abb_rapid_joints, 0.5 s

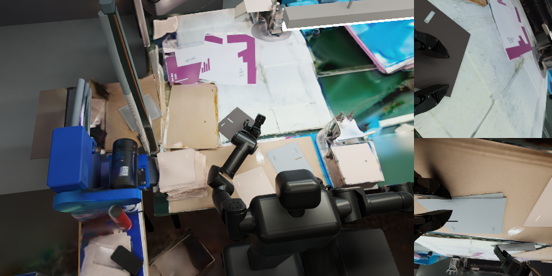R joints -15 -83 85 -156 35 66 -3, 295 -228 29, 77 19 -61, 59 15 79, 20. L joints -50 9 -48 -76 37 54 22, 663 -10 31, 76 -21 -62, -44 -86 -25, 50. Camera -310 390 1715, 47 -6 -88, -13 -99 0
T_ROB_R: MoveAbsJ [-15.3,-83.2,84.9,-156.5,35.1,65.8,-2.9], vmax, fine, tool0;
T_ROB_R: g_MoveTo 19.7;
T_ROB_L: MoveAbsJ [-49.7,8.9,-48.3,-75.7,36.9,53.7,21.7], vmax, fine, tool0;
T_ROB_L: g_MoveTo 49.9;

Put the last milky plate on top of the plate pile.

T_ROB_R: g_MoveTo 20.0;
T_ROB_L: MoveAbsJ [-49.7,7.2,-50.9,-75.7,39.1,55.0,23.6], vmax, fine, tool0;
T_ROB_L: g_MoveTo 50.1;
